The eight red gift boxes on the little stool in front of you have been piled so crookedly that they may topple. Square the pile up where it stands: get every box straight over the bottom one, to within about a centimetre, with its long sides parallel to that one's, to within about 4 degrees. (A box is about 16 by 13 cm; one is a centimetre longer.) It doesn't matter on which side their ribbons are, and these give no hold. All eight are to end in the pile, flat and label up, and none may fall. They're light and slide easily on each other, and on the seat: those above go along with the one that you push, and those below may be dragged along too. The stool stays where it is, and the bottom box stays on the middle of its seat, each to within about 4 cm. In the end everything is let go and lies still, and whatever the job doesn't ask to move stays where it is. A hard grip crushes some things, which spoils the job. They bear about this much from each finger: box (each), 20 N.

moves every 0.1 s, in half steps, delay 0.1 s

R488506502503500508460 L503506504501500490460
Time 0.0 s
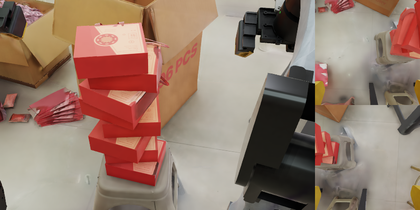C542 R555577371503589546599502489093 L420576385508589546599497489094

R475512505508500515460 L507512507502498482460
R453518508515498528460 L518520514504498466460
R434512512521498539460 L525520521508500455460
R419500516526498546460 L533514526511500447460
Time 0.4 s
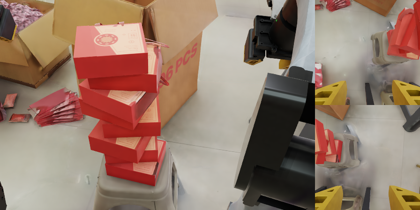C542 R552582370498589546599508489035 L420580386513588545599490490035

R413496521528496550475 L541508529513500443475
R408496522525496554492 L544502532514502441492
R410496525525494556500 L546502532512502439500
R408492524523494557500 L544498532510500439500
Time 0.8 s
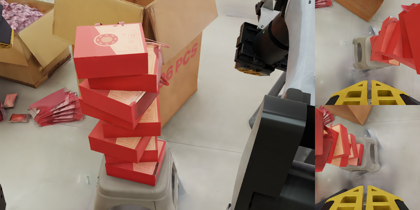C542 R542585371479583552595530491000 L424585390533582547594467492000

R408490524521494559500 L546502534508500439500
R408486524519494559500 L544504534506500438500
R408486522517494559500 L542504536504500438500
R409484520515494558500 L542502536502498436500
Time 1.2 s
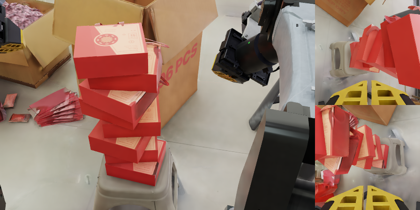C542 R530589374459572556585553493000 L429588394552570549583444493000

R409482520512494560500 L540498535502498436500
R411480521510494560500 L540498533500498436500
R413478521508494560500 L538494535500498437500
R413476521506494559500 L538494535498498437500
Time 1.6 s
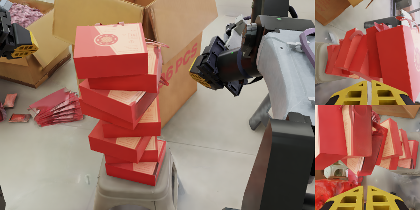C542 R518592376442559555568573494000 L434591399567555550565424497000

R413474521504496559500 L538492535498498437500
R415472519504496559500 L540490533498500437500
R415470519502498559500 L540488533498500437500
R419466520501498557500 L542482534498500439500
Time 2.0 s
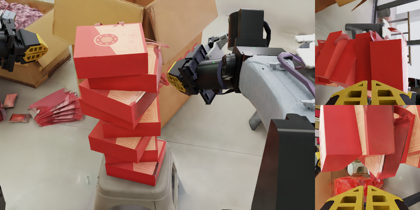C542 R506596379429545553548587490000 L437595403576538553542409503000

R425462521501500553500 L540478531497502445500
R443464519502500545500 L531472526502504456500
R453470518502498534500 L525468521504506468500
R459472517503496525500 L522470515505508476500
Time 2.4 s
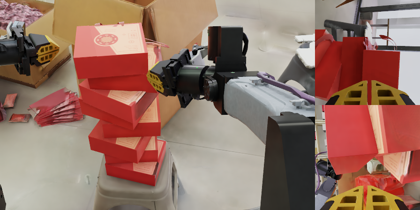C542 R495596381421530553527595486000 L442596408581520555518402509000

R460476513504494519500 L523476509504508482500
R467482508504494515500 L522488505502510484500
R475486505504496513500 L518494500500508488500
R479490505505496509500 L518496500501510492500
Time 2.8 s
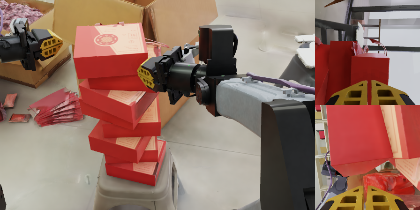C542 R491595383418525551521597486000 L444594411583513554511401508000

R479492507503494506500 L518494498501510494500
R477492507503494504500 L518498500501510496500
R477492509503492504500 L518498500501510496500
R481482506507494505500 L514496500502510498500
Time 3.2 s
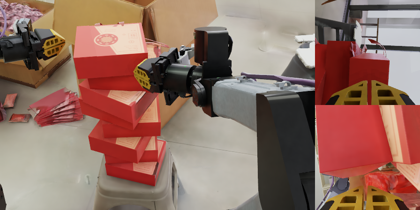C542 R489596383417525550520597485000 L445594411584512553509401508000

R487478506510496503500 L512492500504508499500
R489472505510496503500 L510490497504508499500
R490472503510496503500 L510490497504508499500
R490472503510496503500 L508490497504508499500
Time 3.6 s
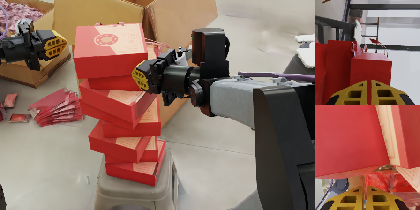C542 R488597384416525549520597484000 L446595411584512553509401509000

R489472505510496503500 L508490497504508499500
R491474505510496503500 L508492499504506499500
R496480503506498503500 L506492501
R498490502 L502492502
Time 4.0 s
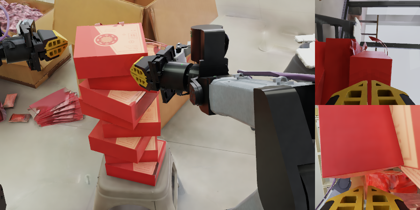C542 R487595384416523549519597488000 L447595411585511551509401508000

L500492502
L500494502
hold
hold
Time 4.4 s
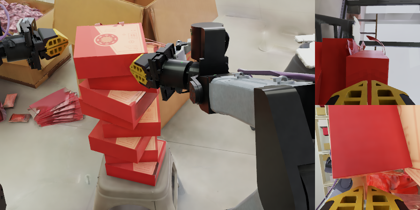C542 R487594384416522549519598489000 L447594411586511550509401506000

hold
R505502511500502500500 L511500509500504500500
R511502524500504500500 L522502517500508502500
R517502528500506500500 L531504524498510502500
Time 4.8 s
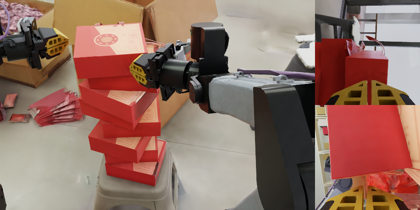C542 R487594385415522548519598488000 L448593412586510549509401506000

R520498529502508500500 L533506522498510502500
R521496521502508500500 L530510520496510501500
R520496515502508500500 L528512520496508501500
R519498510502506500500 L526514519496508501500
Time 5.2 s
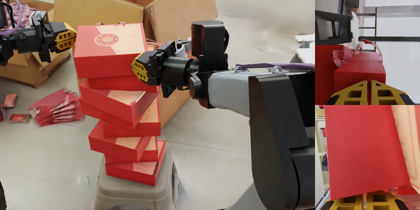C542 R488594388416522549518597487000 L453592416589510544509401504000

R521498509502506500500 L526514517496508501500
R521498509502508500500 L524514517496508501500
R519500507502506500500 L524514515496506501500
R517500506502506500500 L523514513494506501500
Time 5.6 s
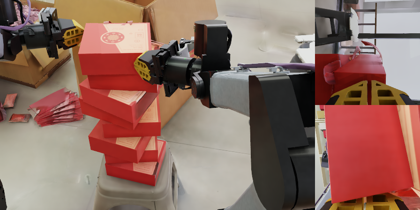C542 R489594388417522551518598487000 L457592420591510540509400503000

R519500507500506500500 L519514510494506501500
R518502504500506500500 L513514508494504501500
R516502504500506500500 L511516506494504501500
R516502502 L513516506494504501500
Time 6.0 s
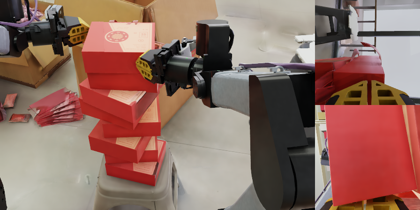C542 R490594389417522552518598487000 L460592422592510537509400503000

R516502502 L512516504494504501500
R516502502500506500500 L512516504494504501500
R516502502 L512516504494504501500
R514502502 L510516503494502501500
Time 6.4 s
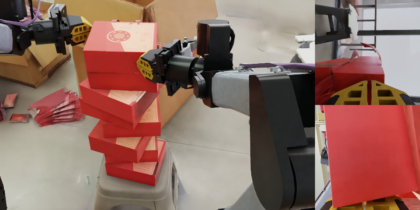C542 R491594389417522552518598487000 L461592423593510536509400502000

R514502502 L506518499494502501500
R514502502 L504518497492500501500
R512502502 L502516498492500501500
R512502500 L502516498492500501500
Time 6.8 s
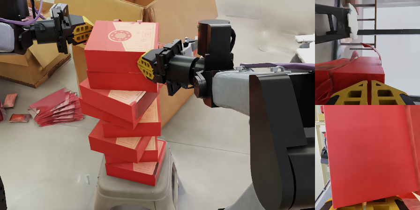C542 R491594390418522553517598487000 L462592423593510535509400502000

R506502497 L502516498494500501500
R504502497 L502516498494500501500
R502502496 L500514498
R502502496 L500510500
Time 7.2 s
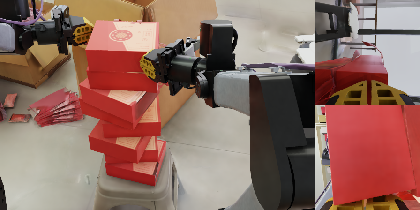C542 R492594390418522554517598487000 L462594423593511535510401505000

L500506500
hold
hold
hold
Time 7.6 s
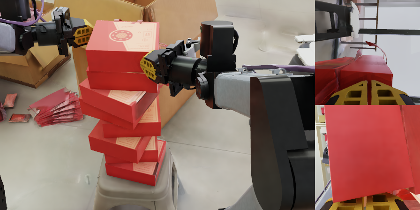C542 R492594389418522554517598487000 L462594423593511535510401506000

R518504484500502500500 L483504494500494500500
R535506466502506502500 L465506487500490500500
R559514477501508504500 L452512468500486500500
R567516497503506504500 L444508450504484501500
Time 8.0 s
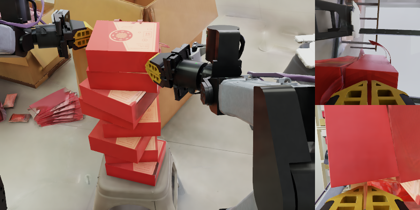C542 R497595387421521557516598486000 L462597422593512535510401509000

R559518512503504504500 L448490451510484501500
R542524534503496504500 L463474447518488502500
R528530552501488504500 L475476444520490503500
R522528565503484504500 L480486439516490502500
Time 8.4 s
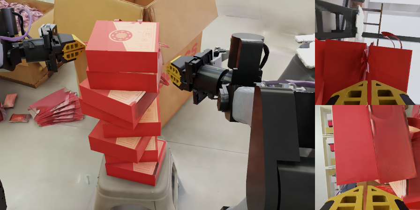C542 R508598390424519562512598486000 L455601414590514540509401513000

R518510577510482503500 L486492440514492502500
R512494582518480502500 L490492440516494502500
R508496580516478502500 L493492443516494502500
R506504581514476502500 L498492441516496502500
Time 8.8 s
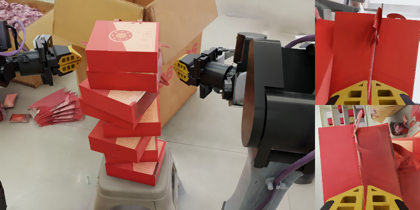C542 R512603402420517558510598485000 L455603404590514542509401513000

R502510581512476502500 L501494442516496502500
R500514581510476503500 L505494444514498502500
R492520578508474503500 L513498445514500502500
R488522579507472505500 L519500446512504500500
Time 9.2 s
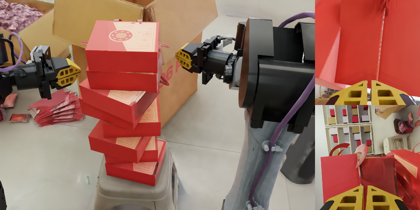C542 R513604415415513552509599490000 L456605395590513542509401512000

R484524577505472505500 L523502447512504500500
R465530568503468504500 L534504458512510500500
R448534562501466504500 L542502469512514500500
R442534541498468504500 L535498482510512499500
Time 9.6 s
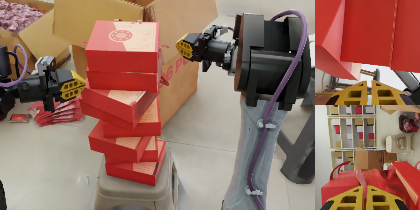C542 R513605429410508544508600497000 L461608387592513537510401509000

R432538509492472503500 L524502505508506499500
R431538485488476502500 L515502524504504499500
R449534485488482502500 L509498525
R467534492488488500500 L503484521508498499500
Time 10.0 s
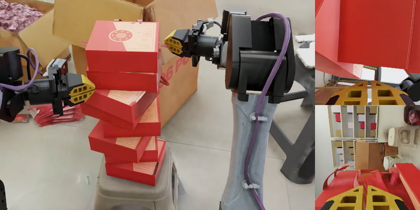C542 R505605432406507534507600501000 L466611386594513530510401509000

R482534496488492500500 L500474514512498500500
R488534498488494500500 L499474510512498500500
R488534498488494500500 L499476510510496499500
R488534498488494500500 L499478508510496499500
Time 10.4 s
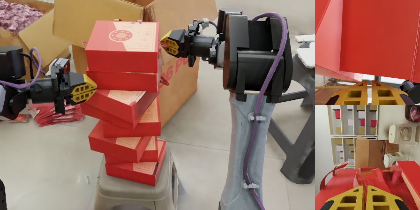C542 R503605432405507532507600501000 L466611387595513530511401509000

R488532484490494501500 L491480521510494499500
R486522470492494501500 L486482532508492499500
R489510458496496499500 L482486530506492499500
R495504449 L481496522500492500500
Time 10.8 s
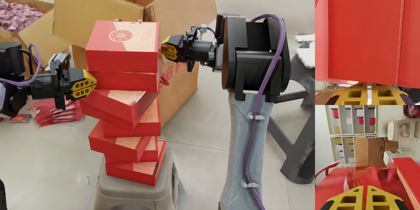C542 R502610430405508530507600495000 L466608390594511531510401504000

R496484449 L478506513496492499500
R498462451510500499500 L478506511496492499500
R500454454514500500500 L479506509496492499500
R502458456514500500500 L481506508496492499500
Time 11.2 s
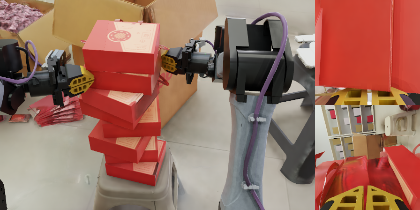C542 R501614423405510529507599489000 L464607391593511534510401503000

R503462460514500500500 L481506506496492499500
R503464460514500500500 L481506506496492499500
R505464462514500500500 L481506504496492499500
R505464462514500500500 L481506504496492499500
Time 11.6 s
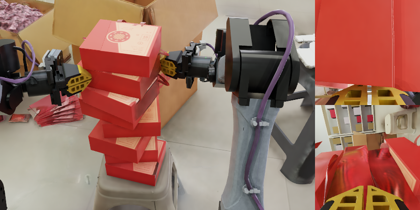C542 R501614417405510529507599489000 L462607392593511536510401504000

R505464464514500500500 L482506502496492499500
R504466466514500500500 L482506502496492499500
R504466468514500500500 L482508500496492499500
R504468470514500500500 L484506500496494499500
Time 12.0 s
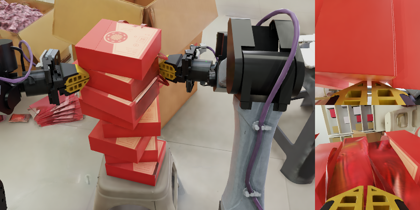C542 R501613413405510529507599489000 L461607393592511538510401504000

R505468476514500500500 L486506498496494499500
R505468476514500500500 L486508496496494499500
R507468477514502500500 L486508496496494499500
R508468473514502500500 L486508496496494499500
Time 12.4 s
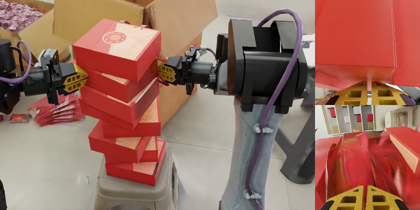C542 R501613410405510529507599490000 L460607393592511539510401504000

R507468475514502500500 L486506496496494499500
R506468483514500500500 L486506496496494499500
R506470487512500500500 L489506494496496499500
R505470491512500500500 L491508495
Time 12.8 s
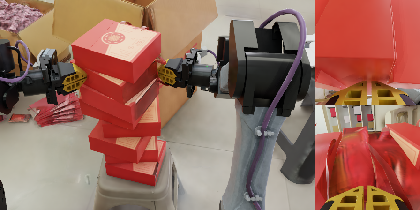C542 R501613408405510529507599491000 L459607394591511539510401504000

R505470491512500500500 L491506495
R505470491512500500500 L491506495
R507470491512500500500 L493508493
R505474493510500499500 L497508492
R505484495508500501500 L499508494
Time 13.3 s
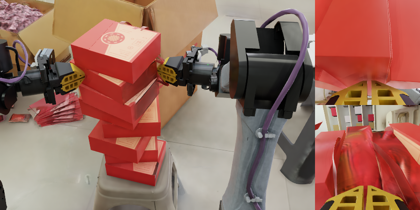C542 R501609407405509530507600494000 L458608393591511541510401504000

R502496498 L499506496
L500504498
hold
hold
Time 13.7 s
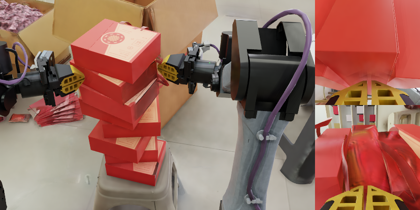C542 R501608407405508530507600498000 L458608393591511541510401505000

R500506500
R500506500
R500506500
R500506500
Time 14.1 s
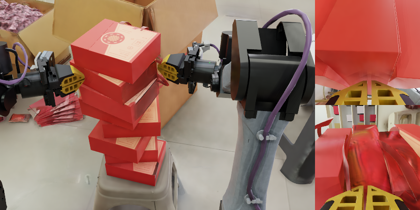C542 R501608407405507530507600497000 L458608393591511541510401506000

R500506500
R500506500
R512500518498506498500 L500490488
R524496535498512498500 L499480478500498500500
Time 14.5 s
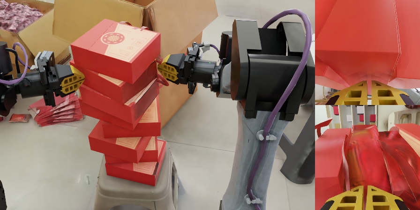C542 R501608407405507530507600497000 L458608393591511541509401506000

R534478565496516498500 L500460466
R537460589497520496500 L501446462
R515444585493518495500 L503442478
R492440565487514494500 L504446497492502499500
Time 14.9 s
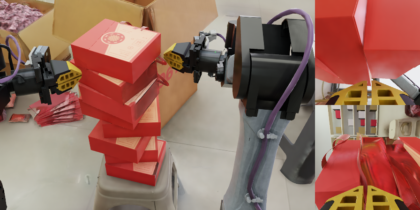C542 R506602414406507534508600501000 L459601387591510541510400502000

R479464525482510496500 L503462523490502501500
R472480494482508498500 L501470538
R474494485486504498500 L500486532
R483490488492504497500 L499498522
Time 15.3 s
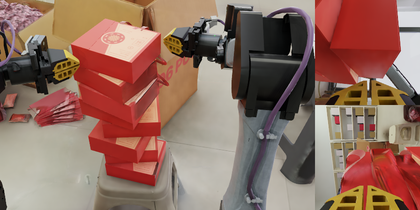C542 R504596418408509537509600497000 L458595389591511541509401505000

R492490499494506497500 L500498514
R494492501494506497500 L500492512
R494490501496506498500 L500490512506500501500
R494490499 L500490512506500501500
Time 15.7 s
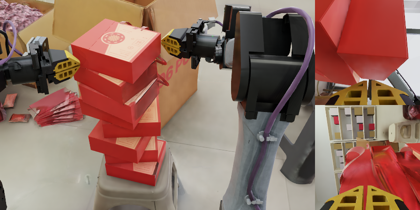C542 R504596418408510537509599495000 L458596389591512541509401509000

R487490488498502498500 L499490526506500501500
R485494478 L497490538508500501500
R487500478 L498492532508500501500
R488504480498498500500 L491492523508498501500
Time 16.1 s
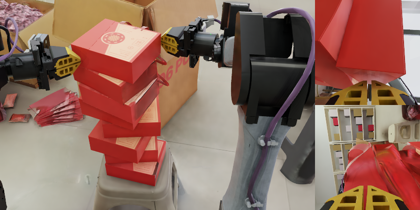C542 R502595416408511538510599494000 L458596393591512541509401510000

R490504483 L486490516508496501500
R490504483 L486488518510496501500
R490502483 L482492518508494501500
R490498485502496500500 L482494516508494501500
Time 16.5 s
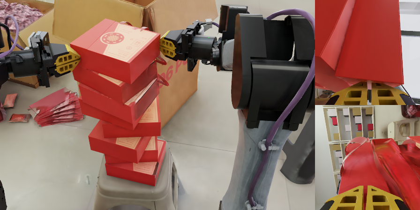C542 R501595413408512538510599493000 L457595395590512542509401509000

R490498487 L482492514508494501500
R490498487 L482492514508494501500
R490498485 L484492514508494501500
R491498489 L486492512508496501500
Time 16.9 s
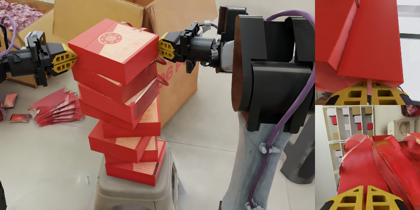C542 R500595411408512537510599492000 L455596396589512544509401509000

R493496493 L491492511508498501500
R496496498 L493492509508498501500
R496496498 L495492507508498501500
R496496498 L495492505508498501500
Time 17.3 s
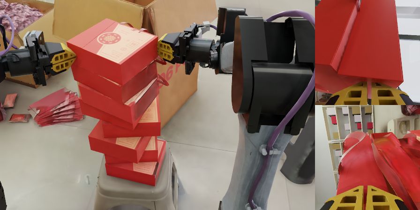C542 R499596410408512537510599492000 L454596397589512545509401509000

R496496498 L495492505506498501500
R496496499 L495494505
R498494500 L496496503
R500494500 L498496504
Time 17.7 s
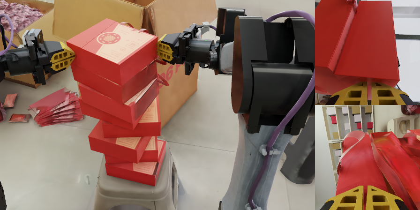C542 R499596410408512536510599492000 L454595398588511545509401507000

R500496500
hold
hold
hold
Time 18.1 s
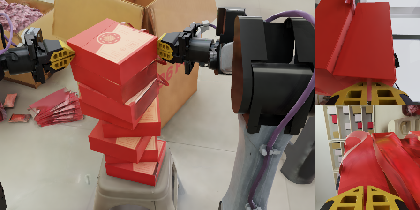C542 R499595410408511537510599494000 L454594398588511546509401506000

hold
hold
R510506503 L478510495500492500500
R519512509500504500500 L459516489500484500500
R531520508500506500500 L448528511500482500500
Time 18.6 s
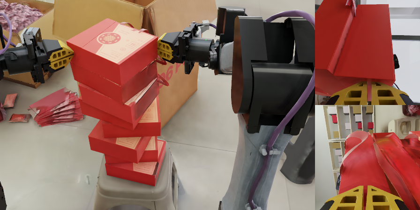C542 R499595410408511536510599494000 L452594399587511548509401506000

R538530505500510500500 L454540528498486500500
R542534503498510500500 L467540540500492500500
R543536497498510500500 L477544555
R539534493500510500500 L483528566504500502500
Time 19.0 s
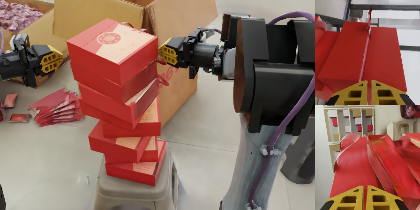C542 R503598409409511540510599493000 L444601404583512554508401510000

R537534491502510500500 L489516571508502503500
R538534485502510500500 L512524560508510503500
R541530481504510499500 L539538545508516501500
R532518486504508499500 L537532525506514501500
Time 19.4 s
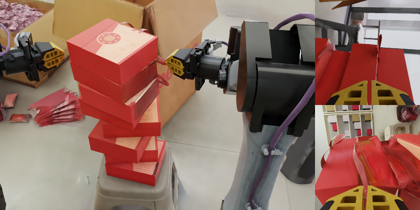C542 R508606406411512544509599490000 L442607417584512553508401509000

R523512491506506499500 L546518490504514501500
R515508494508504499500 L541498467506512501500
R513506496508502499500 L533494466506510501500
R512502500 L526496467502508500500
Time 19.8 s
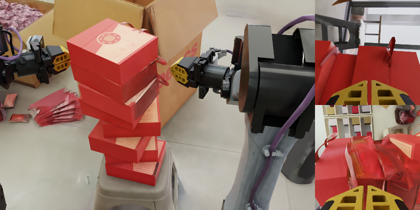C542 R510608404412512546509599491000 L446610417586512550509401508000

R512498504 L517492474
R512500504 L515492476
R512502502 L515494476
R512502502 L515494476
